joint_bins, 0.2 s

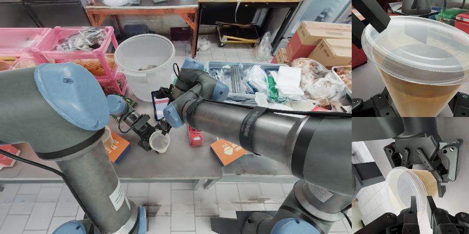R joints -49 -109 -107 -61 126 -11, 383 59 117, -45 38 -81, 62 -52 -59, 15. L joints -79 -120 -115 -98 54 162, 343 79 28, -60 -71 -37, -77 64 0, 65. Camera 74 6 744, 52 1 -85, -1 -100 -2

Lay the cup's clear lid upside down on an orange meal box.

133 133 127 129 118 135 0 128 128 128 128 128 128 189
